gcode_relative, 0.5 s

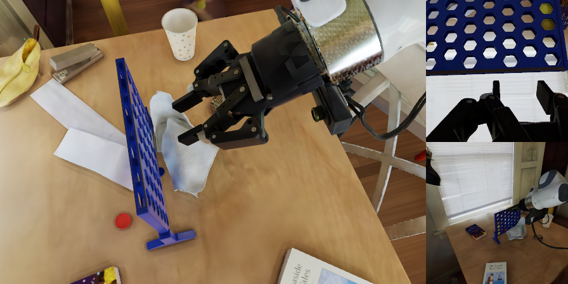R 620 -75 283, 74 -42 -53, 51 86 2, 47. Camera 714 81 587, -30 -32 -90, -73 68 -1

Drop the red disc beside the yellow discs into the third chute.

G91 G1 X-12.2 Y6.6 Z2.4 A2.1 B3.8 C0.0 S46.7
